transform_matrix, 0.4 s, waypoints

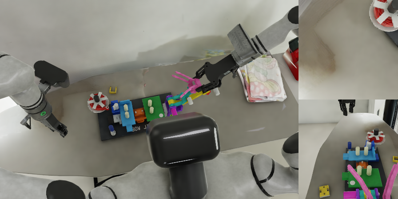R 337 -157 168, -5 75 -66, 100 6 -1, 33. L 279 304 133, 0 0 -100, -64 -77 0, 33. Camera -61 85 870, 47 -9 -88, -20 -98 0
right matrix: -0.032 0.998 -0.052 0.337 0.658 0.060 0.751 -0.157 0.752 -0.010 -0.659 0.168; gripper: 0.033
left matrix: 0.767 -0.642 0.002 0.279 -0.642 -0.767 -0.003 0.304 0.004 0.000 -1.000 0.133; gripper: 0.033

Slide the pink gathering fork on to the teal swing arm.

right matrix: -0.014 1.000 -0.017 0.331 0.655 0.022 0.755 -0.157 0.755 -0.001 -0.656 0.167; gripper: 0.000
left matrix: 0.767 -0.641 0.004 0.279 -0.641 -0.767 -0.002 0.304 0.004 -0.001 -1.000 0.133; gripper: 0.034
